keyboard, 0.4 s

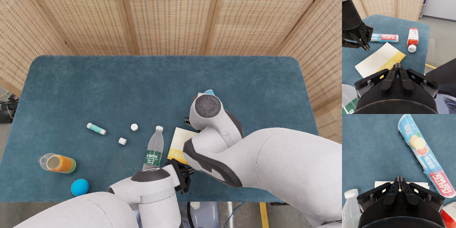R 119 804 251, 6 99 14, 97 -3 -24, 1. L 72 771 61, 67 68 28, 39 -2 -92, 1. Camera 857, 0 93 36, 100 0 0

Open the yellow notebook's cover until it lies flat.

R> d1 s1 x1 L> d3 f8 w1 q1 x1
